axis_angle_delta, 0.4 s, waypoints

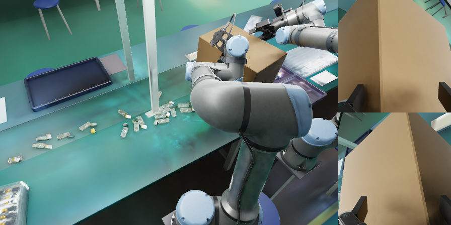R 544 -409 328, 55 60 -58, 4 -71 -70, 88. L 514 -232 326, 62 -52 -58, 6 -71 70, 88. Camera -161 495 956, 56 -33 -76, -50 -87 0

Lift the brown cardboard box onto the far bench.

right position: 1.8 0.0 0.3; rotation: 0.56 -0.55 0.62 0.7
left position: 1.8 -0.6 0.4; rotation: -0.66 -0.45 -0.60 0.8
